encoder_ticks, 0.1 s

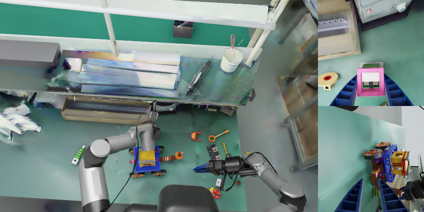R joints -45 -70 76 -78 21 -57 -117, 296 -160 150, -10 86 -50, 12 51 85, 27. L joints -80 39 -93 -79 53 49 19, 526 95 119, 49 -6 -87, -13 -99 0, 42. Camera 57 56 1356, 45 1 -89, 6 -100 2
1536,1256,2915,1161,2282,1395,714,27,1141,2496,994,1149,2646,2606,2268,42

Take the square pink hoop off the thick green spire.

1536,1256,2915,1161,2282,1395,714,28,1126,2511,1000,1127,2658,2620,2271,28
